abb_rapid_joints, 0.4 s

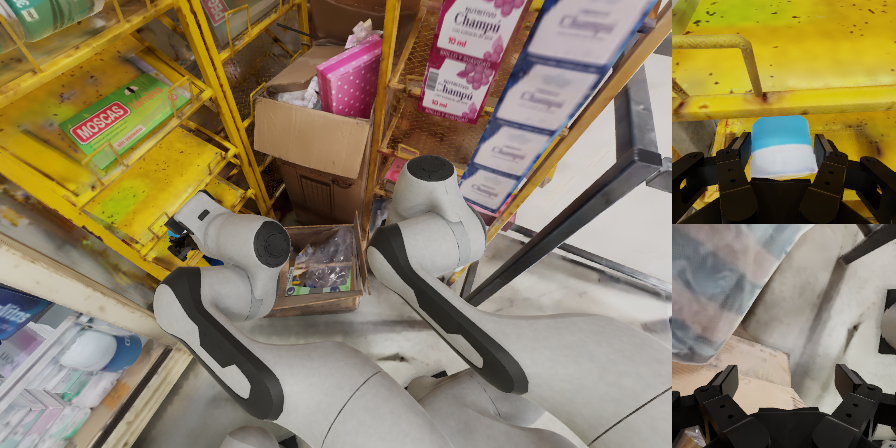R joints 1 -42 1 -154 0 112 45, 325 -222 314, -1 -1 -100, -100 -2 1, 85. L joints 55 -54 -63 -150 -6 161 -95, 522 225 406, 63 57 -52, 67 -74 -1, 55. Camera 93 16 952, 50 -18 -84, -34 -94 0
T_ROB_R: MoveAbsJ [1.1,-41.7,0.6,-153.8,0.1,111.9,44.8], vmax, fine, tool0;
T_ROB_R: g_MoveTo 84.9;
T_ROB_L: MoveAbsJ [55.4,-54.4,-63.2,-149.5,-6.4,160.8,-94.5], vmax, fine, tool0;
T_ROB_L: g_MoveTo 55.4;

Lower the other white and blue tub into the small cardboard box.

T_ROB_R: g_MoveTo 85.0;
T_ROB_L: MoveAbsJ [52.3,-54.4,-61.1,-149.5,-7.7,158.4,-93.2], vmax, fine, tool0;
T_ROB_L: g_MoveTo 15.4;
